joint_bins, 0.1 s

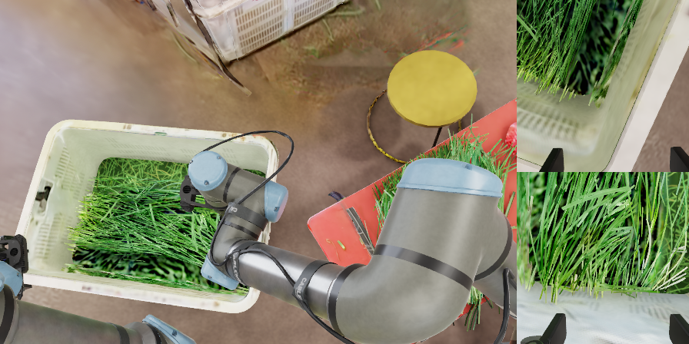R joints -30 -132 -91 -47 92 -18, 445 158 379, -1 3 -100, 98 -21 -2, 88. L joints -31 -114 -126 -28 90 140, 362 700 386, 1 0 -100, -99 -15 -1, 87. Camera 147 -21 1496, 33 9 -94, -10 -99 -13

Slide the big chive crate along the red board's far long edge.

138 133 117 139 127 138 254 125 123 137 123 129 93 254
